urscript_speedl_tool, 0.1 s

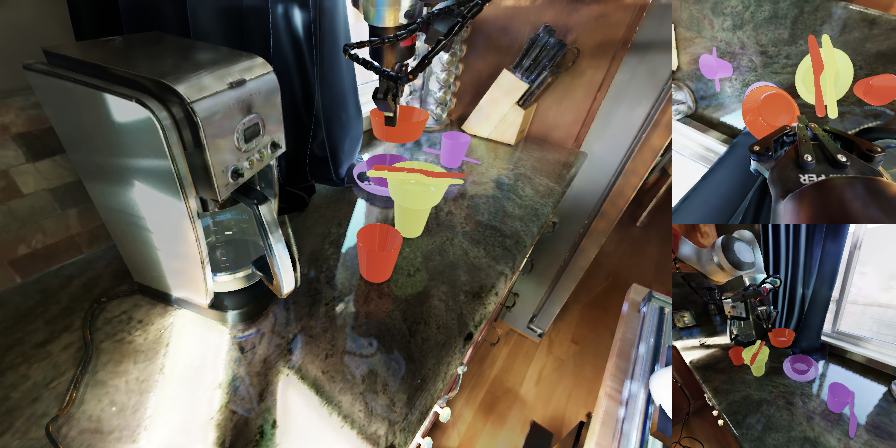R 104 208 608, 12 97 21, -40 24 -88, 2. Camera 426, 0 60 80, 100 0 0

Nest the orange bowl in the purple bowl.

speedl(in_tool([-0.018, -0.073, 0.070, 0.00, 0.00, 0.00]), a=5)
rq_move(254)
